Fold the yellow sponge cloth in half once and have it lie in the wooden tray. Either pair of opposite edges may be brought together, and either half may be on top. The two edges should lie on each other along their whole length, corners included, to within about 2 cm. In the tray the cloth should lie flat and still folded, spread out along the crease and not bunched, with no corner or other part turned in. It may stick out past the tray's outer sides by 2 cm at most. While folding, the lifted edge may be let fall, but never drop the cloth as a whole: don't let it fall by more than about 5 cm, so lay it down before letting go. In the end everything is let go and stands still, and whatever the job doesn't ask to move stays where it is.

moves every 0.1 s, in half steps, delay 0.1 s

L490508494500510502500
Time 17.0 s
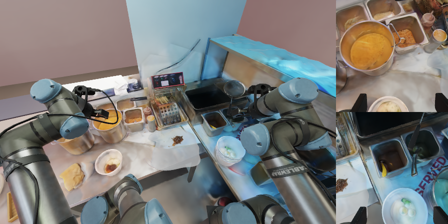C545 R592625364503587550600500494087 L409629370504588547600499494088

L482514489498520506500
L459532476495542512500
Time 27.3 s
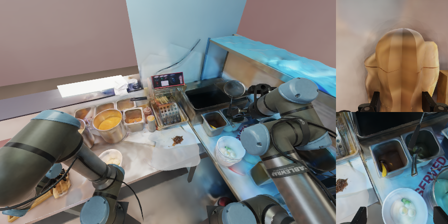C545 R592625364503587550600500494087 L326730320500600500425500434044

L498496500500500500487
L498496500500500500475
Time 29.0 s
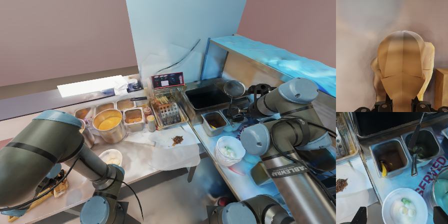C545 R592625364503587550600500494087 L325729320500600500425500434024

L490426510500484500490
L479406517502478498490
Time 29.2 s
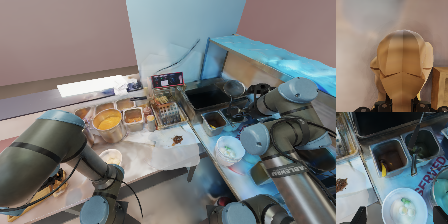C545 R592625364503587550600500494087 L325725320500600500426500432023

L463420530508456498490
L456452536516442497490
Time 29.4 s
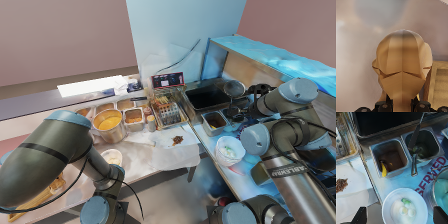C545 R592625364503587550600500494087 L323717322500600501432501426023

L444482545520428495490
L438486549520428495490
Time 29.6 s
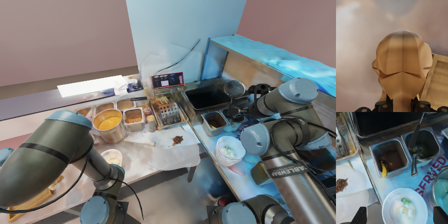C545 R592625364503587550600500494087 L319713325500600506448506415023

L431492553518428495490
L432492551518430495490
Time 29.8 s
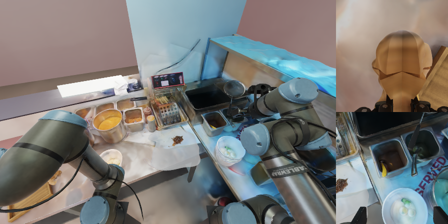C545 R592625364503587550600500494087 L313712330500599513469512406023

L432494545520430495490
L432496539520430497490
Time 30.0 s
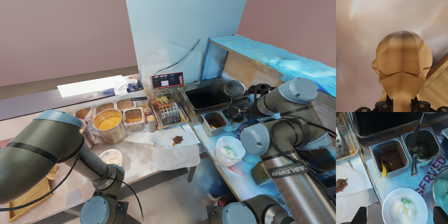C545 R592625364503587550600500494087 L306711334498598518490518402023

L427502529524430499490
L419506522526432501490
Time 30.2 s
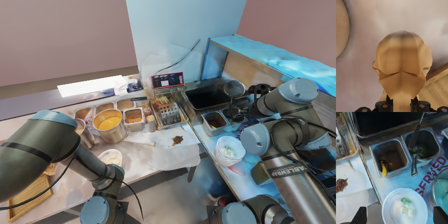C545 R592625364503587550600500494087 L300711338494597524512524404023

L400516501536442510490
L385524487543448520490
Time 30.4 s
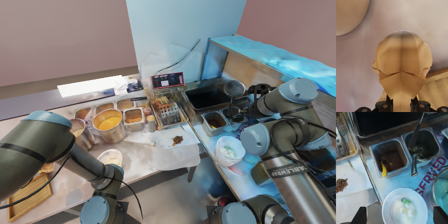C545 R592625364503587550600500494087 L292712339487594530531533411022

L380532464547454526490
L386536457545454524490
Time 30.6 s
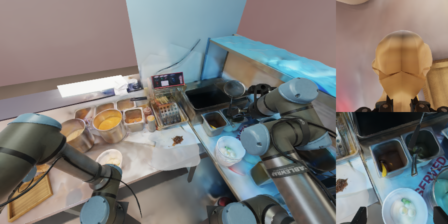C545 R592625364503587550600500494087 L279714337472586542543551425022

L414530460535466518490
L439524471525474513490
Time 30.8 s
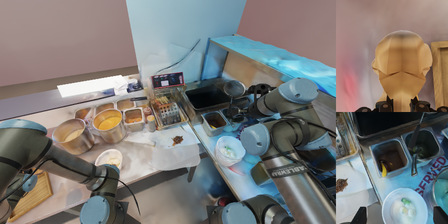C545 R592625364503587550600500494087 L269718332460578548548563439022

L475512487512488507490
L490506494504494502490
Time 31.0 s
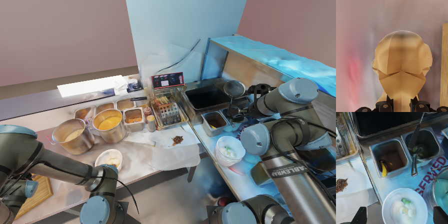C545 R592625364503587550600500494087 L266718331456575550549566443022

hold
hold
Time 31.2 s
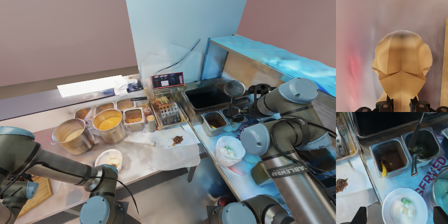C545 R592625364503587550600500494087 L265719331455574550549567444022

hold
hold
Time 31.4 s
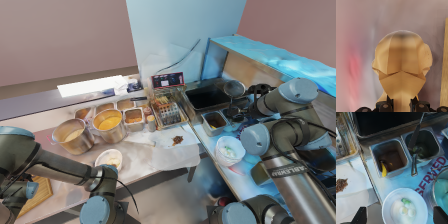C545 R592625364503587550600500494087 L266719331455574550549567444022

L510502492
L517506483500502498490
L525506473
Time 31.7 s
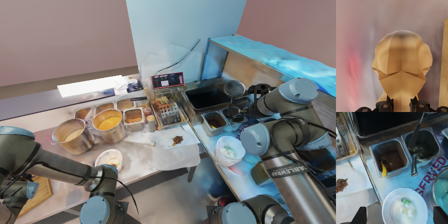C545 R592625364503587550600500494087 L267719329456574550549567444022

L525506469
L530504467
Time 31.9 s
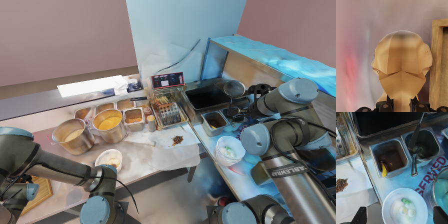C545 R592625364503587550600500494087 L269720328456575550549566444022

L528502467
L528502467
